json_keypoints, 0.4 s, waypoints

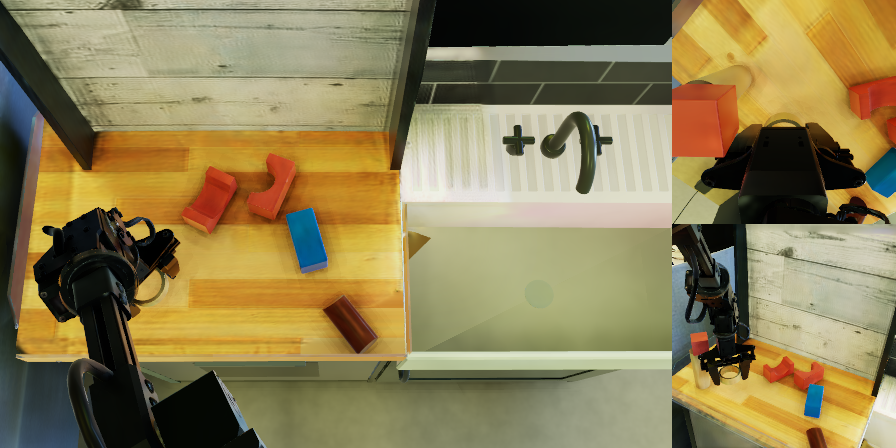R 294 181 144, 1 0 -100, 76 -65 1, 40. Camera 150 3 817, 30 -1 -95, 2 -100 1
{"arm": {"points": [293.2, 181.6, 264.3, 271.4, 200.5, 144.0, 317.2, 161.6, 144.6]}}

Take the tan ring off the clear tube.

{"arm": {"points": [295.8, 177.5, 238.8, 277.6, 193.9, 118.8, 314.9, 161.7, 118.9]}}
